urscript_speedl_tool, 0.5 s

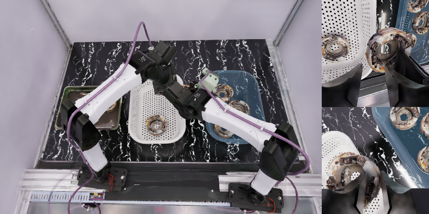R 97 775 458, 32 58 75, 82 23 -52, 25. L 8 742 471, 32 88 35, 93 -35 2, 41. Camera 973, -4 88 48, 100 4 0

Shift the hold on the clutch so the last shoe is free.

speedl(in_tool([-0.003, 0.000, 0.001, -0.01, 0.00, -0.01]), a=5) # right
rq_move(255) # right
speedl(in_tool([-0.002, 0.001, 0.002, 0.00, 0.00, 0.00]), a=5) # left
rq_move(133) # left
